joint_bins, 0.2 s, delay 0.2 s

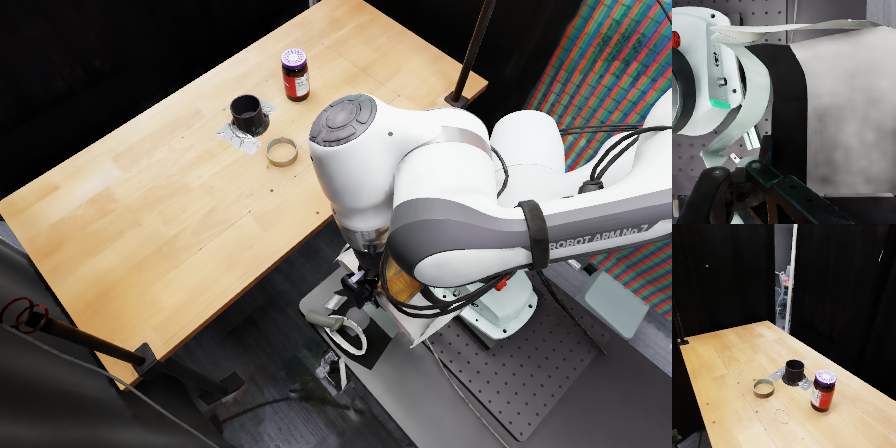R joints 38 -60 28 -165 31 93 43, 30 220 272, -25 -10 -96, -4 100 -9, 81. Camera -88 427 913, 36 -29 -89, -64 -77 -1

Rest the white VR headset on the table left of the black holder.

116 139 127 133 124 132 128 123
